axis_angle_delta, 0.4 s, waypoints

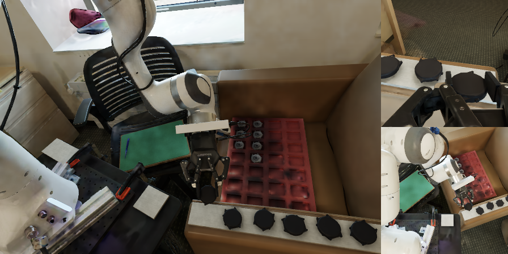R 235 -345 -6, -78 -46 -42, -51 86 0, 46. Camera 21 -546 545, 52 48 -71, 52 -83 -19

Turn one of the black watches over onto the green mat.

position: 3.5 4.5 0.1; rotation: 0.81 -0.56 0.16 32.9; gripper: 0.6
